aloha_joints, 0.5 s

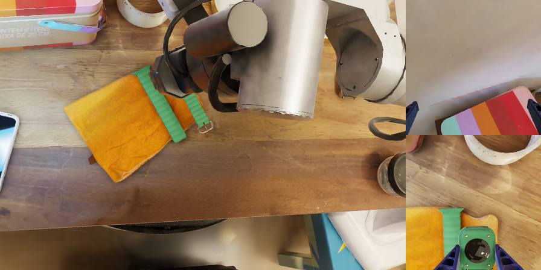R joints -64 -17 63 -95 -42 88 -34, 343 59 61, 27 14 -95, 46 -89 -1, 33. L joints -15 46 29 -132 59 88 83, 439 313 322, 79 -23 -57, -28 -96 0, 103. Camera 141 211 699, 16 -27 -95, -5 -96 27
[-0.255, 0.810, 0.514, -2.300, 1.035, 1.536, 1.455, 1.00, -1.116, -0.301, 1.102, -1.655, -0.739, 1.537, -0.600, 0.32]

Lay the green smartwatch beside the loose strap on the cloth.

[-0.255, 0.810, 0.514, -2.300, 1.035, 1.536, 1.455, 1.00, -1.076, -0.291, 1.156, -1.558, -0.708, 1.417, -0.685, 0.17]
